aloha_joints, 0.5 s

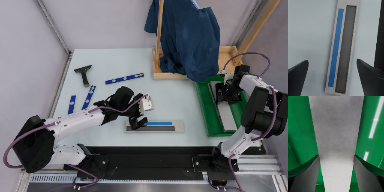R joints -19 101 65 -40 -5 -20, 312 -404 51, 26 2 -97, 3 -100 -1, 63. L joints -44 77 41 -9 27 27, 202 29 112, 15 -77 -62, -99 -16 -4, 87. Camera -126 11 858, 51 2 -86, 1 -100 -2
[-0.760, 1.351, 0.724, -0.158, 0.463, 0.468, 0.99, -0.330, 1.763, 1.126, -0.698, -0.090, -0.343, 0.72]

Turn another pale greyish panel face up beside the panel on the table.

[-0.569, 1.245, 0.518, 0.391, 0.775, 0.264, 1.00, -0.411, 1.606, 1.227, -1.049, -0.287, -0.413, 0.25]
